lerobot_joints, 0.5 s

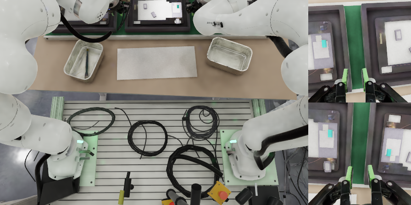R joints 6 3 17 -130 -14 152 29, 563 -184 104, 33 4 -94, 11 -99 0, 26. L joints -11 4 -14 -129 15 151 -31, 563 175 99, 33 -3 -94, -7 -100 1, 25. Camera -144 10 973, 31 0 -95, 0 -100 0
{"right_j1.pos": 6.2, "right_j2.pos": 3.0, "right_j3.pos": 16.5, "right_j4.pos": -129.9, "right_j5.pos": -13.5, "right_j6.pos": 151.7, "right_j7.pos": 28.8, "right_grip.pos": 33, "left_j1.pos": -10.6, "left_j2.pos": 4.1, "left_j3.pos": -13.6, "left_j4.pos": -129.0, "left_j5.pos": 14.8, "left_j6.pos": 151.5, "left_j7.pos": -31.3, "left_grip.pos": 31}

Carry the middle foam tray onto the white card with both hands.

{"right_j1.pos": 8.9, "right_j2.pos": 14.4, "right_j3.pos": 15.8, "right_j4.pos": -115.2, "right_j5.pos": -19.8, "right_j6.pos": 144.8, "right_j7.pos": 39.8, "right_grip.pos": 30, "left_j1.pos": -13.5, "left_j2.pos": 15.3, "left_j3.pos": -13.2, "left_j4.pos": -113.7, "left_j5.pos": 19.4, "left_j6.pos": 143.8, "left_j7.pos": -40.0, "left_grip.pos": 29}
